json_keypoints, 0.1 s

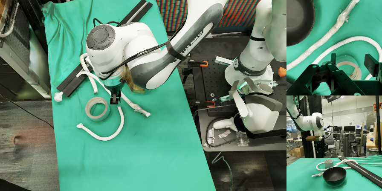R 551 188 157, -2 -5 -100, -1 100 -5, 50. Camera 449 525 890, 1 -42 -91, -100 -3 0
{"arm": {"points": [553.7, 194.3, 276.8, 551.2, 153.5, 158.7, 550.2, 222.9, 155.2]}}

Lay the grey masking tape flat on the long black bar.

{"arm": {"points": [636.6, 246.3, 240.9, 636.5, 206.3, 122.9, 636.2, 273.6, 119.3]}}
